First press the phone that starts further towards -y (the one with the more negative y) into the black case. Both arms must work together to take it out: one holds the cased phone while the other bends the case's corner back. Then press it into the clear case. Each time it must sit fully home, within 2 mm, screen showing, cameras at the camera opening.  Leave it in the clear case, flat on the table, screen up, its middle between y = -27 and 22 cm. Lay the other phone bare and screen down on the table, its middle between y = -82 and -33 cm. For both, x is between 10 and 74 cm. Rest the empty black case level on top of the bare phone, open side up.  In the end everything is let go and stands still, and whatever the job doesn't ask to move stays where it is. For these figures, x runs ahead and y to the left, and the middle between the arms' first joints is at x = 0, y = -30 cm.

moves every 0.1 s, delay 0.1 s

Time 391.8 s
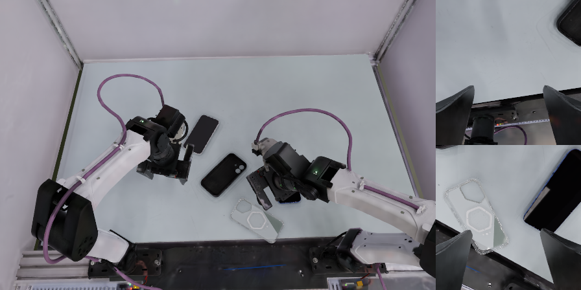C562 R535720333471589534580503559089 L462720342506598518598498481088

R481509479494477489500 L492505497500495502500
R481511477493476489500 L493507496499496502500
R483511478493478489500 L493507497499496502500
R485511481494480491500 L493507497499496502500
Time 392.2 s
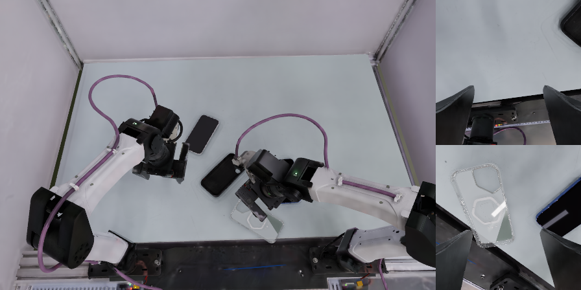C562 R530726326476594523566499575089 L460719342505598520599498484088

R488509484495483492500 L494505498500497502500
R491503490496488495500 L496502500
R494502494498492498500 L498500502
R495502497499495500500 L499499502
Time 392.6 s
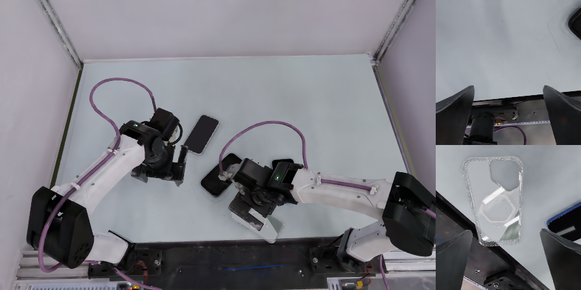C562 R527730322482597515554497584089 L459721341502598518599500487088

R496504497499496500500 L500499502
R496507497499497500500 L500499501
R497510497498497499500
R498511496498497499500
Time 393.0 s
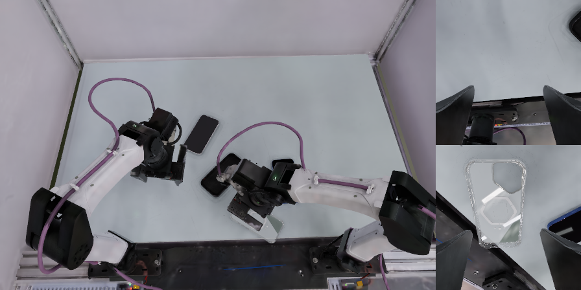C562 R526731322481597515553497585089 L458720341503598519599500487088

R499512495498497499500
R501510495499497499500
R501507495499497499500
R501504496
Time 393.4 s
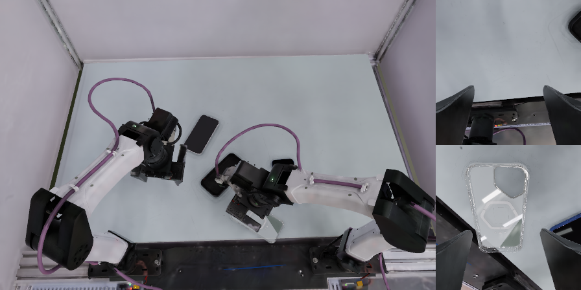C562 R525733322482597514552497586089 L458720341503598520599500487088

R501503496
R502504496
R502503496
R502503496
R502503497
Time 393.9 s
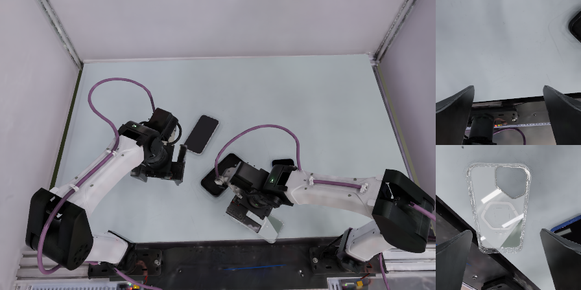C562 R525734322481597514551497586089 L458720341503598520599500487088

R501502498
R501501499
hold
hold
